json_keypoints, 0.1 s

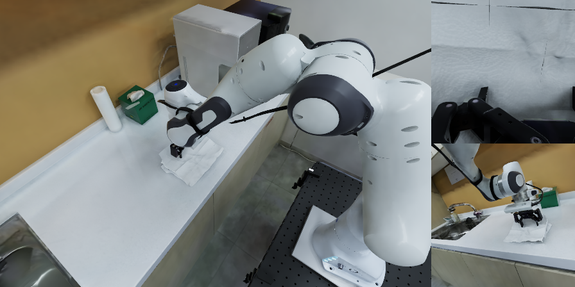R 641 16 7, 1 -1 -100, -1 100 -1, 84. Camera 219 390 738, 37 -51 -78, -81 -58 0
{"arm": {"points": [639.5, 17.0, 126.9, 641.8, -36.4, 7.5, 640.6, 67.6, 6.3]}}

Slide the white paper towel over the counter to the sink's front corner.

{"arm": {"points": [625.2, 61.9, 125.9, 625.5, 10.1, 5.9, 623.9, 113.9, 6.0]}}
